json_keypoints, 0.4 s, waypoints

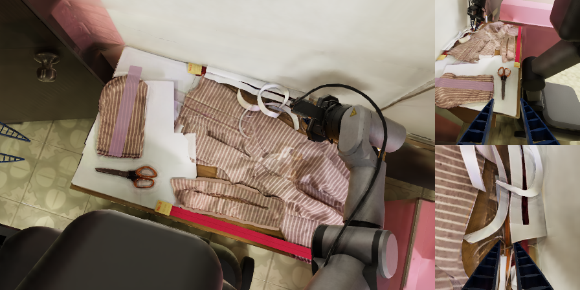R 493 -249 15, 23 34 -91, 97 -6 22, 18. L 171 368 217, 7 -89 -46, -98 -15 14, 39. Camera 180 -80 1006, 16 5 -99, 29 -96 0
{"right": {"points": [464.9, -290.4, 124.2, 474.2, -248.1, 10.7, 511.2, -250.6, 19.2]}, "left": {"points": [162.5, 474.7, 272.6, 142.0, 364.2, 221.4, 199.4, 372.8, 213.5]}}

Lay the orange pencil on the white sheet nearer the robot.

{"right": {"points": [465.6, -290.6, 125.0, 483.3, -248.8, 13.5, 502.8, -249.9, 17.9]}, "left": {"points": [162.4, 474.7, 272.6, 141.2, 364.1, 221.4, 200.1, 372.9, 213.3]}}
